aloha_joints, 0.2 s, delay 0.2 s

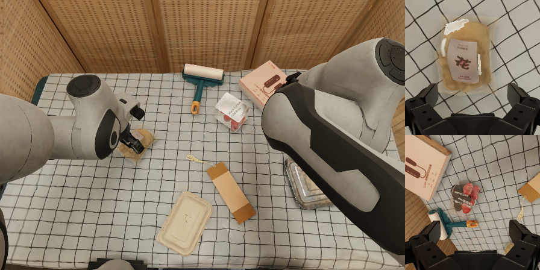R joints 8 -26 1 -153 20 146 56, 451 -161 286, 31 23 -92, -92 33 -23, 85. L joints 11 2 -9 -154 0 157 -11, 412 262 87, 1 -1 -100, -53 -85 0, 85. Camera 117 2 839, 41 2 -91, 5 -100 0
[0.194, 0.028, -0.160, -2.696, 0.000, 2.733, -0.198, 1.00, 0.133, -0.450, 0.012, -2.676, 0.351, 2.553, 0.976, 1.00]

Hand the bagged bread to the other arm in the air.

[0.194, 0.117, -0.151, -2.650, 0.042, 2.760, -0.239, 1.00, 0.139, -0.412, 0.016, -2.654, 0.368, 2.565, 0.986, 1.00]
